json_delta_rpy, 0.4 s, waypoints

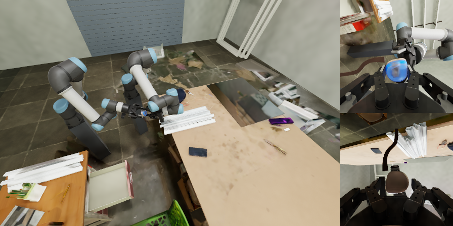R 498 183 541, 68 69 -26, -71 70 -1, 70. L 510 197 538, -67 -70 -26, -28 -9 96, 46. Camera 1158 -75 1336, -50 41 -76, 63 78 0

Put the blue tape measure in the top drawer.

{"right": {"position": {"x": 4.1, "y": 7.4, "z": -2.4}, "rotation": {"roll": 0.0, "pitch": 0.0, "yaw": 0.4}, "grip": 0.28}, "left": {"position": {"x": 0.1, "y": 0.4, "z": -0.2}, "rotation": {"roll": 0.2, "pitch": 0.1, "yaw": -0.3}, "grip": 0.07}}
